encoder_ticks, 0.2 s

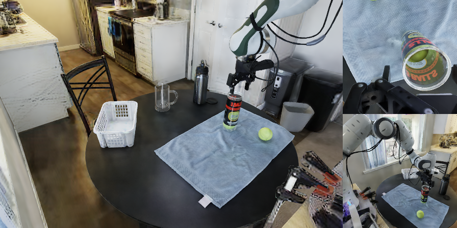R joints -16 51 -4 -92 6 143 -9, 642 -227 236, -1 0 -100, 21 98 -1, 88. Camera 63 635 744, 67 -51 -55, -60 -80 1
1868,2625,2005,997,2111,3670,1940,88

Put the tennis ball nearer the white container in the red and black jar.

1831,2552,2004,886,2117,3691,1902,88
